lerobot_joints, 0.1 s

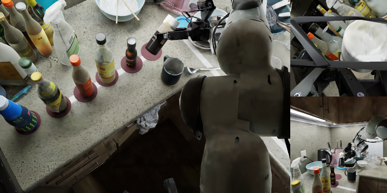R joints 8 50 -34 -86 90 67 92, 651 82 196, -4 99 -16, 67 -9 -73, 42. Camera 156 201 853, 37 -8 -92, -4 -100 7
{"j1.pos": 7.8, "j2.pos": 49.5, "j3.pos": -33.6, "j4.pos": -85.8, "j5.pos": 89.7, "j6.pos": 66.7, "j7.pos": 92.3, "grip.pos": 47}

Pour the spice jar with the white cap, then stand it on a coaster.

{"j1.pos": 7.0, "j2.pos": 57.0, "j3.pos": -34.1, "j4.pos": -71.2, "j5.pos": 86.3, "j6.pos": 69.3, "j7.pos": 80.9, "grip.pos": 2}
